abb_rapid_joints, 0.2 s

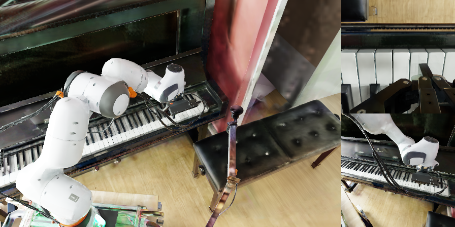R joints -21 42 -9 -100 10 140 -65, 569 -324 26, -3 1 -100, -49 87 2, 0. Camera -262 -383 1173, 59 5 -80, 9 -100 0
MoveAbsJ [-20.8,41.6,-9.2,-99.8,10.5,140.1,-65.5], vmax, fine, tool0;
g_MoveTo 0.0;

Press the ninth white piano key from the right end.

MoveAbsJ [-21.0,42.8,-9.0,-99.6,10.8,142.1,-65.7], vmax, fine, tool0;
